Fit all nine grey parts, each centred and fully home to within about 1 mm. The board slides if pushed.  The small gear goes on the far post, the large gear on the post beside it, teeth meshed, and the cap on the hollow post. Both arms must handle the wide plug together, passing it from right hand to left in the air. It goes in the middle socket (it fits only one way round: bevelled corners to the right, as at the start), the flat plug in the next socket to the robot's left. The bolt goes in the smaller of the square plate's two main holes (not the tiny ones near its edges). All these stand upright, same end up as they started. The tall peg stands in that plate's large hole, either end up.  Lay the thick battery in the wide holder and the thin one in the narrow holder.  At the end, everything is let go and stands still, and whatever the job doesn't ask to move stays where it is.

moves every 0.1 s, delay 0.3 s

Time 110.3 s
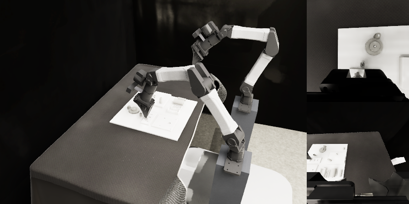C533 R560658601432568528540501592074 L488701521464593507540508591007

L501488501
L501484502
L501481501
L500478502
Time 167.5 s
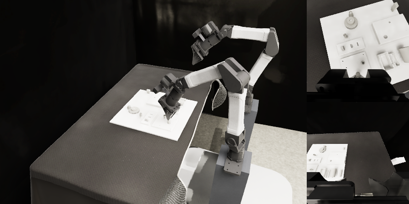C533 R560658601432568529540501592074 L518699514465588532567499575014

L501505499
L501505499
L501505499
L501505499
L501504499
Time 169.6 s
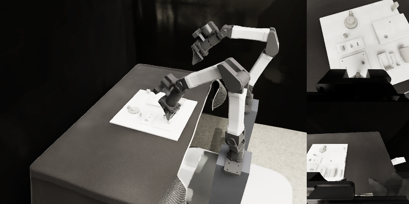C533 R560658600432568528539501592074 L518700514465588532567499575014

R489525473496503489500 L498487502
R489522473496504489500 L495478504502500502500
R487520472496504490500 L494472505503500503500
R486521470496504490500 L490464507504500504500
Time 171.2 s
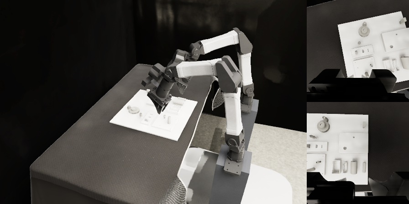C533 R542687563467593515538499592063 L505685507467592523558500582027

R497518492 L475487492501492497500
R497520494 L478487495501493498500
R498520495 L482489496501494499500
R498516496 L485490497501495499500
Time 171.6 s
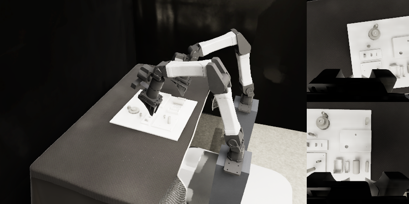C533 R542690560468594514539500592050 L496684502471594517550499587027

R498511496 L487490499502495500500
R497508497 L487490500502495500500
R498507497 L487490500502496501500
R499508497 L486490501502496501500
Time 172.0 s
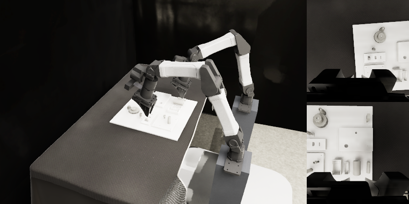C533 R542693560469594514539499592050 L491683500473595515546499589027

R499508497 L487490501502496502500
R500507498 L488490501502496502500
R501505499 L490491501502497502500
R501502500 L492491502502497503500
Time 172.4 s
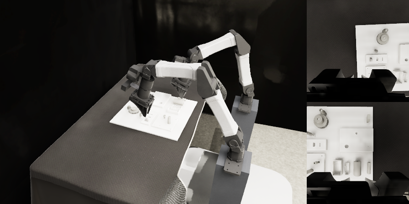C533 R541694559468594514539500592050 L488683499475596513544499590027

L493492503502498503500
L493492504503498503500
L493492505503498504500
L492492505503498504500
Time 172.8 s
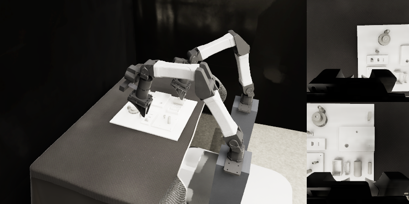C533 R542695559469594514539500592050 L488682498476596513543499591027

L492492505503498504500
L492493504502499504500
L494496503502500503500
L497499502
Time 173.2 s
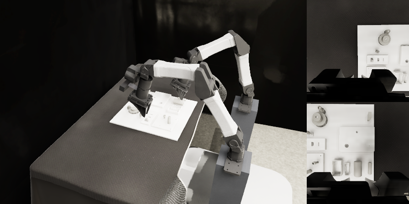C533 R541695559469594514539500592050 L488681499475596513541498591027

hold
hold
hold
hold
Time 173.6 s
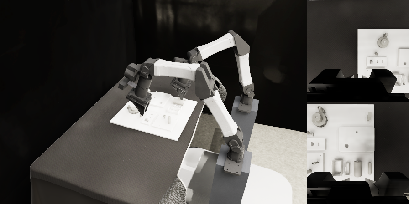C533 R541695559469594514539499592050 L486680499473595514541498591027

L502500499
L502501499
L502501499
L502500499
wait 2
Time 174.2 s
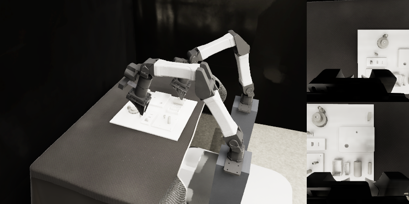C533 R541695559469594514539499592050 L486681499473595514541498591027

hold
R496506503
R493511505499500499500
R493511505
R491513505
R490511505
R488510506
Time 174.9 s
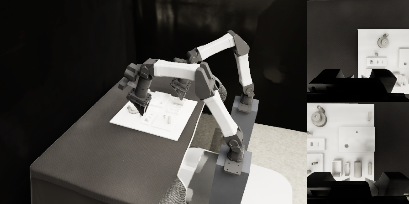C533 R541697559470594514539499592050 L486681499473595514541498591027

R490507505
R491507504
R491506503
R491508503
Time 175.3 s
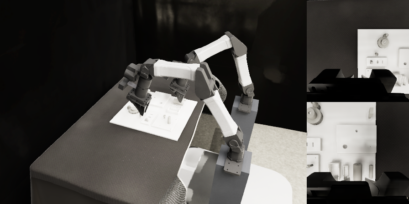C533 R540700560471594514539498592050 L486681499473595514541498591027

R491509504
R492508504
R493505503
R494502503
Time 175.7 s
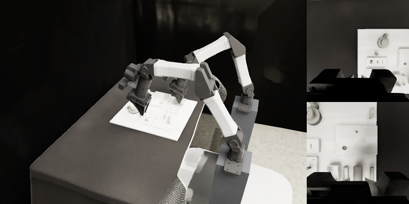C533 R538702560470594515539498592050 L486681499473595514541498591027

R495501502
R496501502
R496501502
R497500501
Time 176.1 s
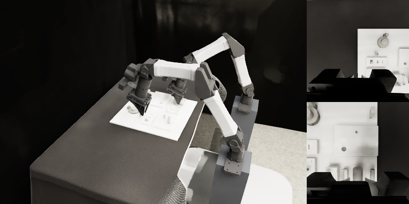C533 R537704561470594515539498592050 L486681499473595514541498591027

R497499499
R498498499
R498498499
R498498499
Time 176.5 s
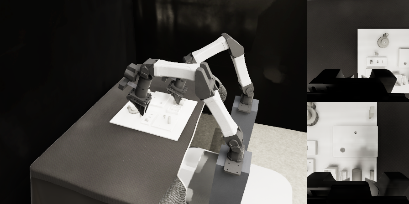C533 R537704562470594514539499592050 L486681499473595514541498591027

R498498500
R498498500
R498498500
R498498500
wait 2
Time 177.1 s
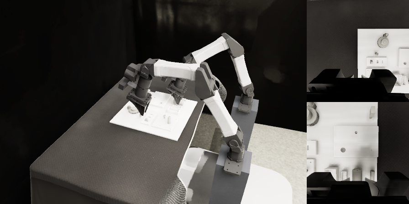C533 R537704562470594513539499592050 L486681499473595514541498591027

hold
hold
R501501500500500500469
R501501500500500500469
R501501500500500500481
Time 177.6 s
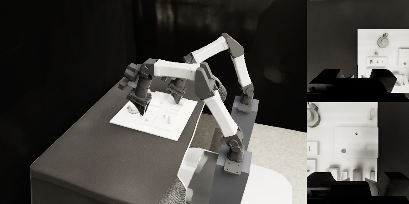C533 R536704562469594513539500592050 L486681499473595514541498591027

R501501500500500500490
R501501500500500500490
R501501500500500500490
hold
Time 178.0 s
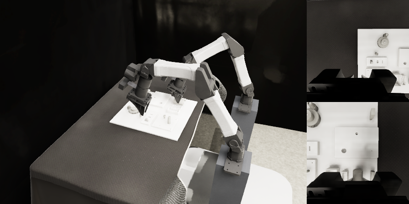C533 R536704561469594513539500592029 L486681499473595514541498591027

R502501500
R502501500
R502501500
R503501500
R502501500
R502501500
R502500500
R502500500
R502500500
R502500500
R502500500
R502500500
R502500500
R502501500
R502501500
R502500500
R502500500
R502500500
R502501500
R502501500
hold
R502500500
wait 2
R502490500
R502479500
R500468496
R493456491
R481454481499500502490
R476459471497501501490
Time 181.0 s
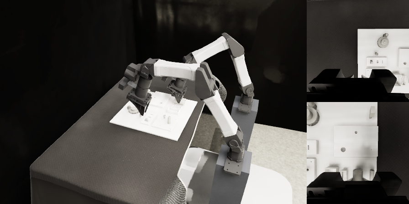C533 R538703562472595513539499592029 L486681499473595514541498591027

R477476462496501498490
R484494461496501493490
R492503470497502492490
R493504475497502493490
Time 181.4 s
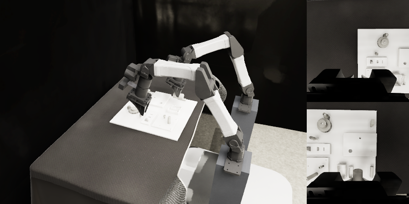C533 R532689555471595512538500592029 L486681499473595514541498591027

R492500479497502496490
R488498480497502499490
R487498482497501500490
R489502485
